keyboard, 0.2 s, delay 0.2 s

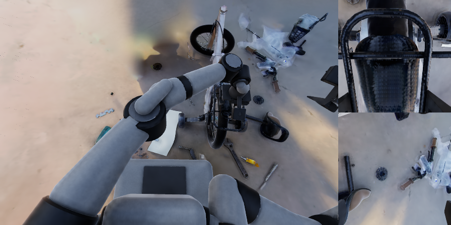R 498 402 289, -11 71 70, 44 -59 67, 89. L 247 551 308, 1 100 6, -100 0 10, 61. Camera 933, -1 90 43, 100 1 0

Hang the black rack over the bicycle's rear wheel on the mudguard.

R> x1 L> d1 r5 w1 i1 x41
